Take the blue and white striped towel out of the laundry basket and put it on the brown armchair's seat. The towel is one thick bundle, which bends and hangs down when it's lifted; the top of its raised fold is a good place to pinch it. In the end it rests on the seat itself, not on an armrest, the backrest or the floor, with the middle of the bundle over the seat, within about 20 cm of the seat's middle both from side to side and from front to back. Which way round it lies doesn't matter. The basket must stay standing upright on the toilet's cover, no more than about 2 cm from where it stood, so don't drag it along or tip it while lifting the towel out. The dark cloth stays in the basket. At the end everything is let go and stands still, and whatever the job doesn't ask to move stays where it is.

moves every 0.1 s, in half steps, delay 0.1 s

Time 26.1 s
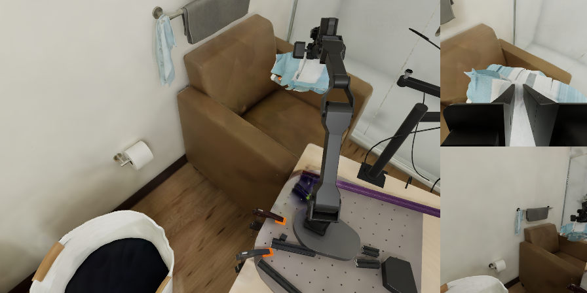C552 R592682514509560579599501489008

hold
hold
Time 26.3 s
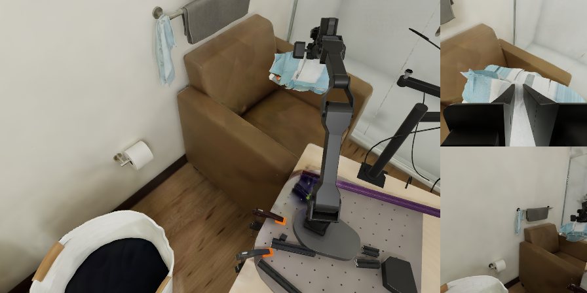C552 R592682514509560579599501489008

hold
hold
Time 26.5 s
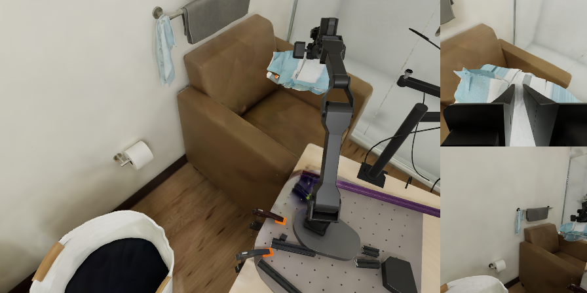C552 R592682514509560579599500489008

hold
hold
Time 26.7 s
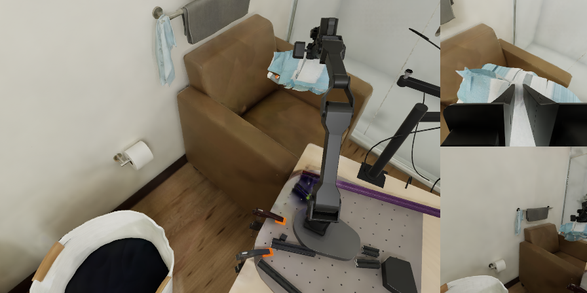C552 R592682514509560579599500489008

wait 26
R501512506
R503546519498500500492
R506598536494502501492
